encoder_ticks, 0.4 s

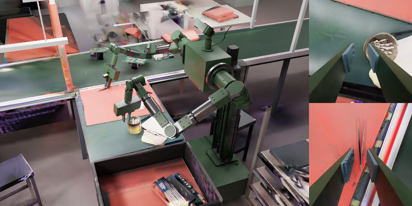R joints 138 -37 -114 -89 64 95 -4, 524 -516 26, 36 12 -92, 33 -94 0, 24. L joints -146 -95 146 -86 -51 103 7, 522 28 108, 5 -25 -97, -98 -22 1, 27. Camera 863 1477 1233, -28 -78 -56, -94 34 0
3618,1632,756,1034,2780,3126,2006,24,383,964,3709,1065,1469,3223,2123,27

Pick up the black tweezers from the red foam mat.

3613,1632,754,1035,2778,3122,2005,24,383,964,3709,1065,1469,3223,2123,26
